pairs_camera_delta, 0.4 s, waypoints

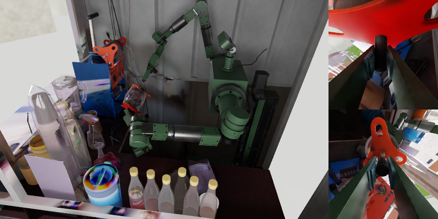R -125 -197 1408, -43 87 -23, 14 -18 -97, 18. L -227 13 1357, -51 -64 58, 43 40 81, 17. Camera 905, 0 -83 -56

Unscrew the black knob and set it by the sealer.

R: position x=-27 y=+55 z=+89 rotation rx=+19.9 ry=-12.5 rz=-10.5 grip=-18 | L: rotation rx=-0.1 ry=+0.0 rz=+0.1 grip=-17
